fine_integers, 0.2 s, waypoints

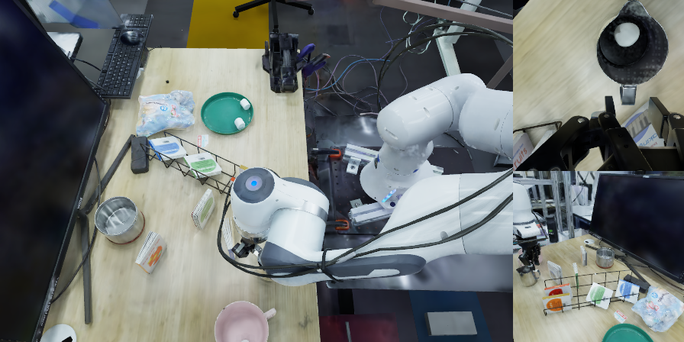R 375 223 111, -2 -3 -100, 66 75 -3, 38. Camera 367 506 972, 2 -50 -87, -100 -3 0
37519,22309,11142,-11121,-29243,507,3827

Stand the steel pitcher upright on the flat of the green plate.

38119,22327,8342,-11132,-29469,34,3842
